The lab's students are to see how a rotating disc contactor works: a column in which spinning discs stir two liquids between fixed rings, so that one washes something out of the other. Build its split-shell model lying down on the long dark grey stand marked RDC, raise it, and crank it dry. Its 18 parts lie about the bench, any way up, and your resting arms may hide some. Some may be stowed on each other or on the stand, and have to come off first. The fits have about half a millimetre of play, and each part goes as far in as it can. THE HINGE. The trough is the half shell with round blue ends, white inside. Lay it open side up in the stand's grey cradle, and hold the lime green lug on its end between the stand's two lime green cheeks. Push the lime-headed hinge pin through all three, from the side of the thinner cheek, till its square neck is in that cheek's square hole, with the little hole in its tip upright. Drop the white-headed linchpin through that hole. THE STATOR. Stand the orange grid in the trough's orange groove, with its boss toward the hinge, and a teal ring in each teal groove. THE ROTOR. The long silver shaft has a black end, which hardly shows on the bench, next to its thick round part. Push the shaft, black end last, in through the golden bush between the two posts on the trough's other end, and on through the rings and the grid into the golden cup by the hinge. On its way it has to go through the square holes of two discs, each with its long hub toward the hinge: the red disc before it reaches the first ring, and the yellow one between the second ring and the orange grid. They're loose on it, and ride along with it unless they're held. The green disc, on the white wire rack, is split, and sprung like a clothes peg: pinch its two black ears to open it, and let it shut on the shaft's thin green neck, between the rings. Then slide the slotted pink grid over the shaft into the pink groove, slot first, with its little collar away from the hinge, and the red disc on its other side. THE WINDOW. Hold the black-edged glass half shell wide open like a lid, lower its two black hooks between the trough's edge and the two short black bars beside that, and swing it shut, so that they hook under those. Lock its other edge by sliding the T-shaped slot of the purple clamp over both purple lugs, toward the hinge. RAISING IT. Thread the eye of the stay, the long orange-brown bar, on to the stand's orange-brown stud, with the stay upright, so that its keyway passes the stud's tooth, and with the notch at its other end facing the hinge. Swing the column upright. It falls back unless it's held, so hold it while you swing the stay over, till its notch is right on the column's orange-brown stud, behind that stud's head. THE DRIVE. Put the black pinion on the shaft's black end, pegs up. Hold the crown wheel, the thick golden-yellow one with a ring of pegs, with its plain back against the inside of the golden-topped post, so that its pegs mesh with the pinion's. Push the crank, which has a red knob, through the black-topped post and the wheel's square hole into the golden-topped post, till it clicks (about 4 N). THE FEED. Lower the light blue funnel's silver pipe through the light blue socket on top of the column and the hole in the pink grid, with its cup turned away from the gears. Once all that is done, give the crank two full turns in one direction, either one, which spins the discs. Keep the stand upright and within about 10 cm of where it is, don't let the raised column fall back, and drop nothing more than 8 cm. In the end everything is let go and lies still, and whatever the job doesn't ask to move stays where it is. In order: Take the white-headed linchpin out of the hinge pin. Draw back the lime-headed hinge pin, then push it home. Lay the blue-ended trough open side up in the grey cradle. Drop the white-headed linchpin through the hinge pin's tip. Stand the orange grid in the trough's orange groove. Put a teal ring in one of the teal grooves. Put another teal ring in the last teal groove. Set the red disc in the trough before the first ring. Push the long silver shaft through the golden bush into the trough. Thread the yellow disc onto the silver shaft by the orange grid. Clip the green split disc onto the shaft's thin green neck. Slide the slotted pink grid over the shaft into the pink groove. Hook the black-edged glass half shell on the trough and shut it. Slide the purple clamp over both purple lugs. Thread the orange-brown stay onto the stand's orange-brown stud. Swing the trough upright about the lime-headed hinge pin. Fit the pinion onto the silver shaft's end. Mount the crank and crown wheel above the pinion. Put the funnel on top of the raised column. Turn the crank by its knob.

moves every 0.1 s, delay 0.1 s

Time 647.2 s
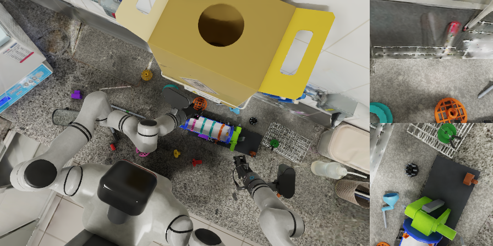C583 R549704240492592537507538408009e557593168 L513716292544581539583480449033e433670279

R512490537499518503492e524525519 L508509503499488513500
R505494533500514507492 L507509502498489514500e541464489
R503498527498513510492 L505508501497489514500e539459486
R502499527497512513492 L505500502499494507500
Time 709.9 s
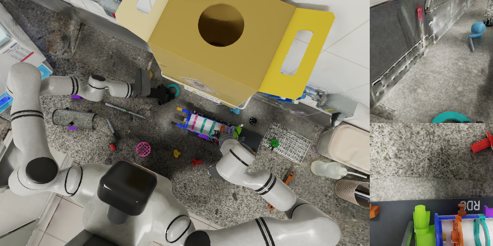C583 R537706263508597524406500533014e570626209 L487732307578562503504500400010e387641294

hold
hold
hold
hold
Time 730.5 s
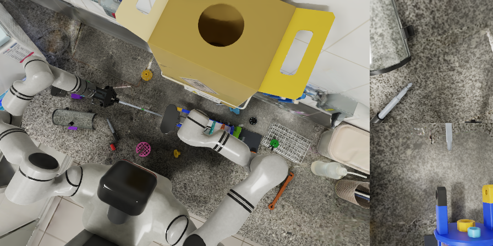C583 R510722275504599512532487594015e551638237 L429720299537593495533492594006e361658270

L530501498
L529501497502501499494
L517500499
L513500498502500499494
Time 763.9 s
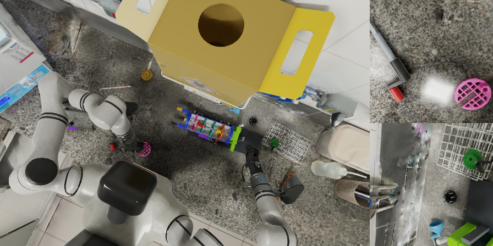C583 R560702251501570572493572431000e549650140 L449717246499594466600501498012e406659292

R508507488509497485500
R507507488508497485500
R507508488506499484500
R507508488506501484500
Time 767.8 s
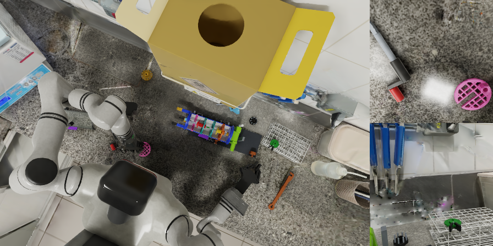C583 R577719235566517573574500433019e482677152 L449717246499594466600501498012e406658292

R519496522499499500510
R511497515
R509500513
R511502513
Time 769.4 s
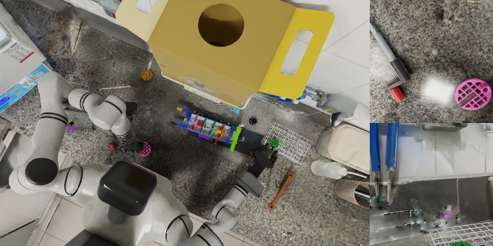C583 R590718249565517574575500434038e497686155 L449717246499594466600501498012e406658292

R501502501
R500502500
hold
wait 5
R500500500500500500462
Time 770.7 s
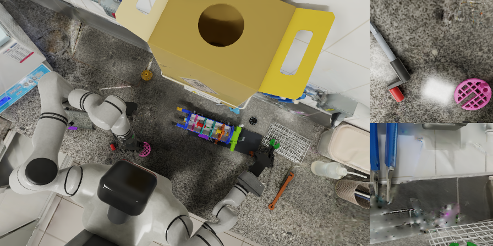C583 R591719250565518574575500434008e498686155 L449717246499594466600501498012e406658292

R500500500500500500493
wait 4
R500491500
R500481500
R493470500498495498493
R487466500495490497493
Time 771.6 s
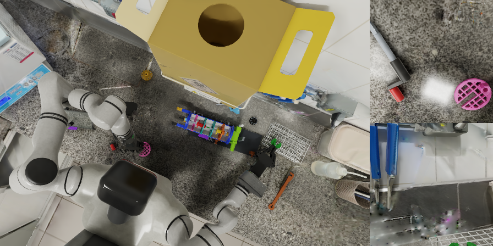C583 R590713250565517574576500434008e500684152 L449717246499594466600501498012e406658292

R478468499491487494493
R470472500488487491493
R467477500490487489493
R468480501492486488493
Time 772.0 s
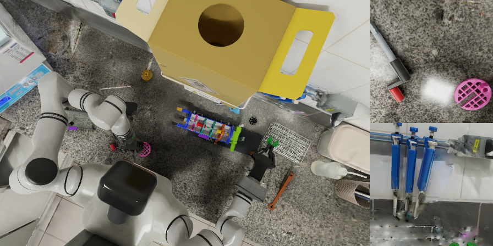C583 R580700251553520582585485449008e509673138 L449717246499594466600501498012e406658292

R469483502494486488493
R468483504495485488493
R470487503496485489493
R470488504497484489493e502486493
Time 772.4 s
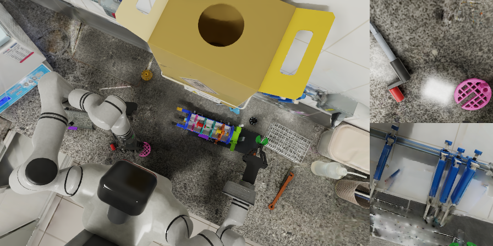C583 R567692252538519590589467469008e512663131 L449717246499594466600501498012e406658292

R474490504496483491493e513484493
R476493504494482492493
R479494504493482495493
R480495504491482498493
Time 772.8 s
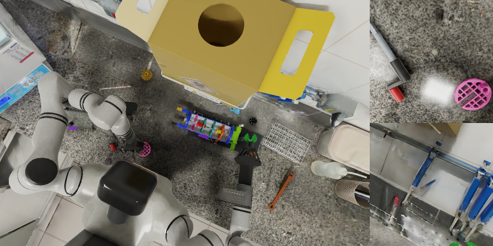C583 R557688254518522596590456493008e519655129 L449717246499594466600501498012e406658292

R482497503489483500493
R483497503488483500493
R486498503486486501493
R488500502484488501493
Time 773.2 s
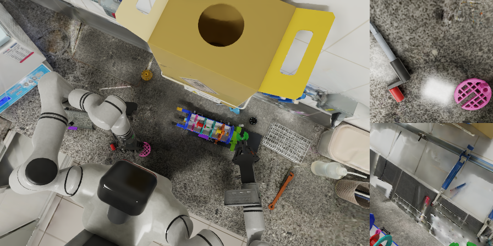C583 R551687255496536593589459519008e538637131 L449717246499594466600501498012e406658292

R488500501482489500493
R488500501482490500493
R488501501481493499493e518440541
R490502500481495497493e508440546
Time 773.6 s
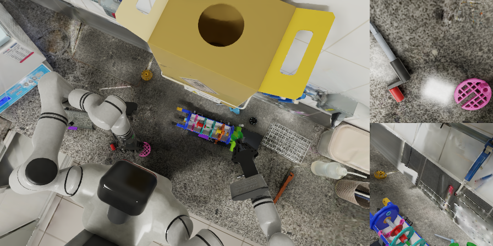C583 R547686256484557580587470539008e552612144 L449717246499594466600501498012e406658292

R490502500481495494493
R491502500480498495493
R491505497480500493493
R493509494480501491493
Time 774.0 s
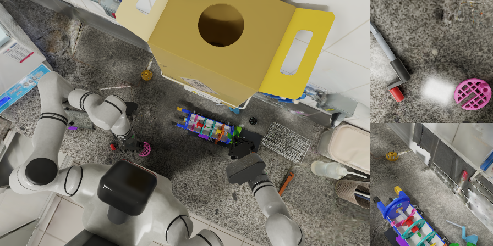C583 R543685258486576563585477548008e552590163 L449717246499594466600501498012e406658292

R493507496482501488493
R493504500483501485493
R491501502487499483493
R491501503489499482493
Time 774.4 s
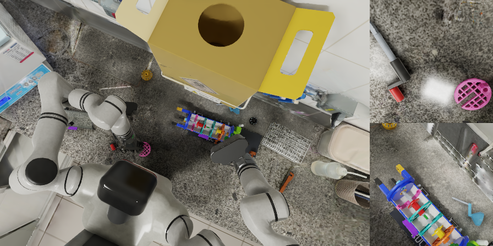C583 R540687257501590543585477547008e547581179 L449717246499594466600501498012e406658292

R488502504491496481493
R487502505492494481493
R484503506494489484493
R482505508496485487493
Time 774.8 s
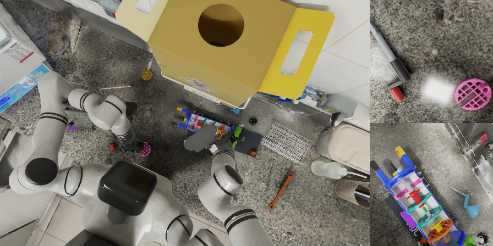C583 R535687260521592533575463554008e533573197 L449717246499594466600501498012e406658292

R482508509497483492493
R483510509496481496493
R485513508494482497493
R486515509493483497493
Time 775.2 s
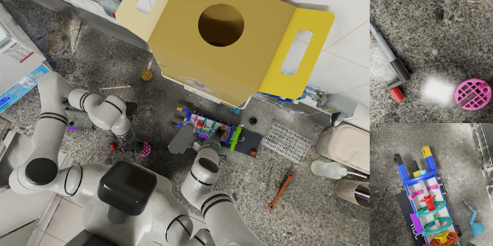C583 R528690264522591534555459573008e524572206 L449717246499594466600501498012e406658292

R492511504495491499493e504506515
R495511501494495499493e505508517
R496512503492493497493
R496514502491494498493
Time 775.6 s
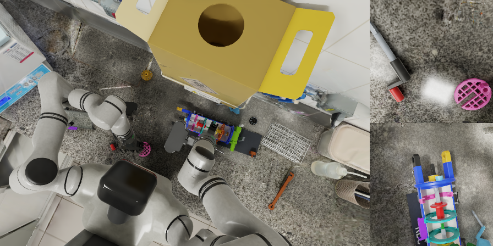C583 R524694267520593530541464584008e525575213 L449717246499594466600501498012e406658292

R499510499494497499493
R499509498494499499493
R499508499493498499493
R499508499494499499493
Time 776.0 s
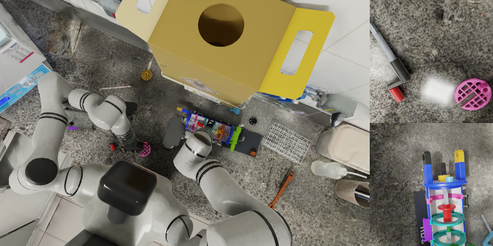C583 R523698267521595522535472589008e525579219 L449717246499594466600501498012e406658292

R500507498495500499493
R499507499495499499493
R500507498495499499493
R500507498495499500493
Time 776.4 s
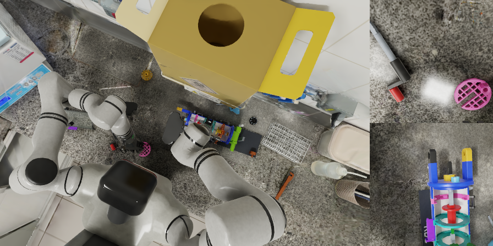C583 R522701268522596516534477591008e524581224 L449717246499594466600501498012e406658292

R500505498496499500493
R500503498
R499501498
hold
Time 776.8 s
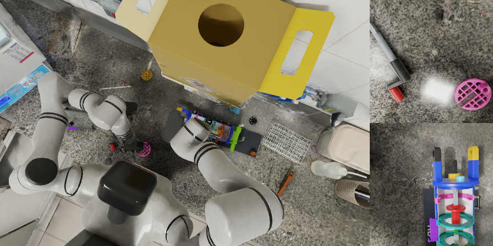C583 R522702267522597512532481593008e524583226 L449717246499594466600501498012e406658292

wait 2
R500507501502500499493
R500514502504500499493
R500517500504499499493
R499516501504498499493
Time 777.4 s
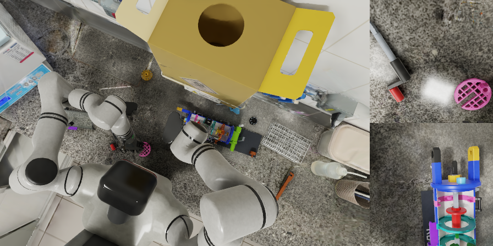C583 R522706268522596516534477591008e522584227 L449717246499594466600501498012e406658292

R499515501504498498493
R500513501504499498493
R500507500
R501506500502498499493e493502503
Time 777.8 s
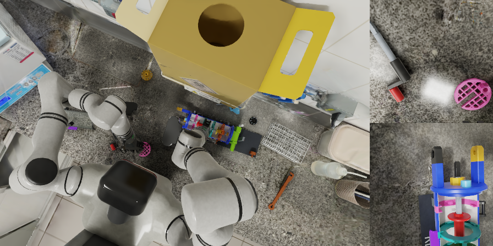C583 R522711268524595521533472590008e515585230 L449717246499594466600501498012e406658292

R501507501
R501507499501498499493
R501505500
R501505500
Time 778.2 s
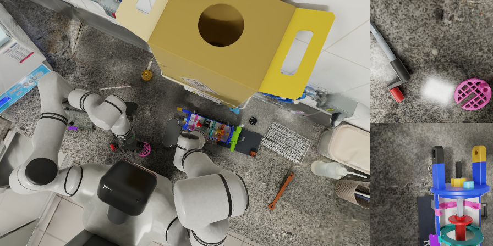C583 R522713269524594524532469589008e512586231 L449717246499594466600501498012e406658292

R501504501
R502504501
R502505501
R501504501
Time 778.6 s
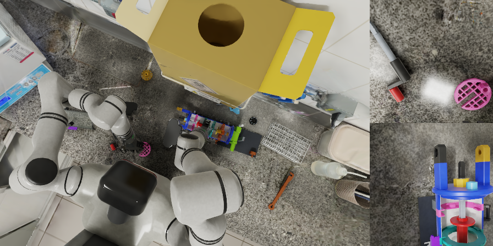C583 R522715269524594524531469590008e511587232 L449717246499594466600501498012e406658292

hold
hold
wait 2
R502500500
R502500499
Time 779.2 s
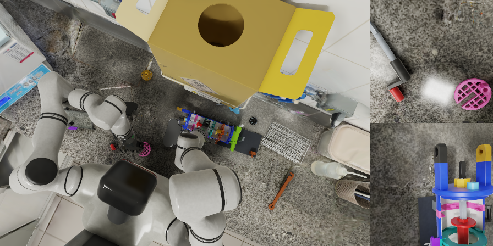C583 R522716270524594524531469590008e511587233 L449717246499594466600501498012e406658292

hold
hold
hold
hold
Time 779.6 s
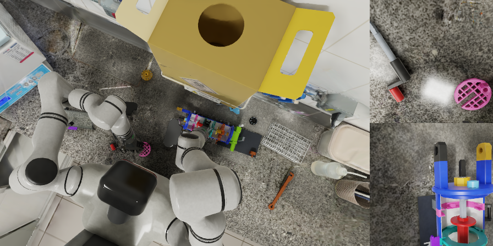C583 R523716269524594524531469590008e511587233 L449717246499594466600501498012e406658292

hold
hold
hold
R500500500500500500519
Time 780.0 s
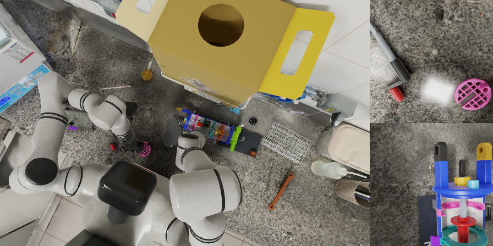C583 R523716269524594524531469590008e511587233 L449717246499594466600501498012e406658292

R500500500500500500519
R500500500500500500515
hold
hold
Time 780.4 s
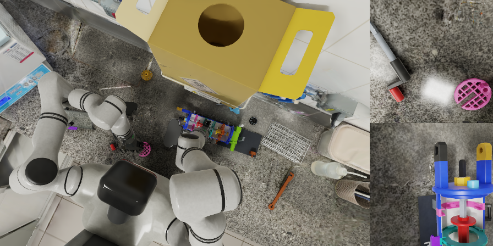C583 R523716269524594524531469590026e511587233 L449717246499594466600501498012e405658292

hold
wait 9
R498493499 L500507511500500500519
R497487497 L501515522500500500519
R496490499 L500511516500499500512
